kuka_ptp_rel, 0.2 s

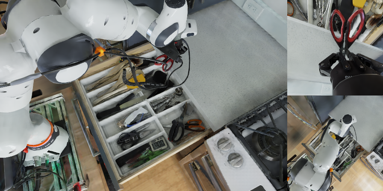R joints -7 30 21 -104 -12 146 -4, 693 164 47, 22 11 -97, -39 92 2, 24. Camera 299 -345 783, 18 41 -89, 92 -39 1

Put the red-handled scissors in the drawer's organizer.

PTP_REL {A1 -3.30, A2 -3.21, A3 1.45, A4 -5.20, A5 2.47, A6 1.85, A7 -4.56}
GRIP(0.0)
